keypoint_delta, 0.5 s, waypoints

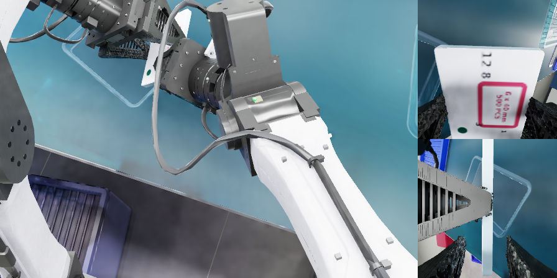R -51 570 273, -56 67 49, 71 69 -13, 41. L -68 585 317, 70 71 -12, 70 -71 -11, 75. Camera 699, 0 96 29, 100 0 0

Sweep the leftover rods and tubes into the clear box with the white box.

R498501504504500502497495502 L500500500493507501507493499
